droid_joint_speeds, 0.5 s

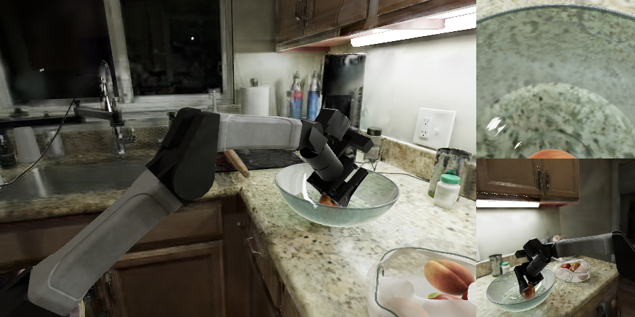R joints 4 147 138 -35 -1 11, 637 59 50, 72 7 -69, -5 -99 -14, 60. Camera 138 -343 366, 46 83 -31, 87 -49 -2

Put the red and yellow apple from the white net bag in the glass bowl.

[0.00, 0.00, 0.01, 0.00, 0.00, 0.00, 0.24]
